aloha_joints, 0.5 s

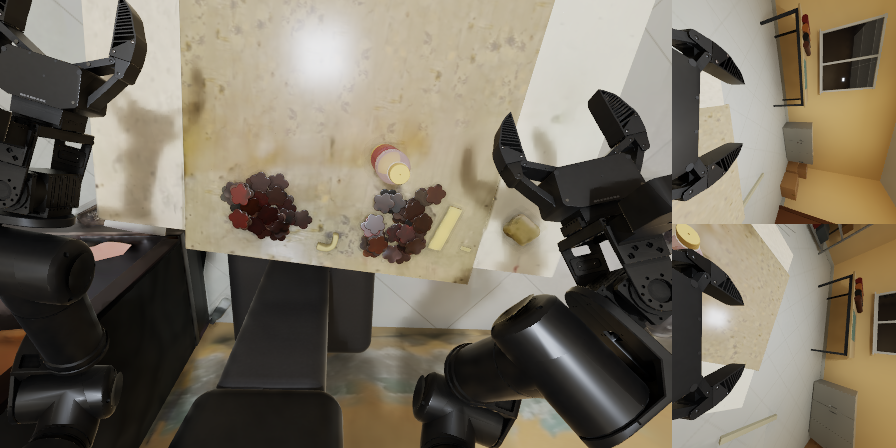R joints -2 -9 -16 -134 35 71 65, 473 -346 250, 79 20 -58, 26 -97 2, 94. L joints -4 13 -7 -117 10 36 -5, 588 163 259, 94 -28 -21, -29 -96 -3, 94. Camera 460 -101 695, -31 -1 -95, 2 -100 0
[-0.073, 0.224, -0.118, -2.036, 0.171, 0.630, -0.095, 1.00, -0.034, -0.152, -0.274, -2.345, 0.604, 1.240, 1.126, 1.00]

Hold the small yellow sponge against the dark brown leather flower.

[-0.299, 0.418, -0.567, -1.964, 0.263, 0.386, -0.201, 1.00, -0.034, -0.152, -0.274, -2.345, 0.604, 1.240, 1.126, 1.00]
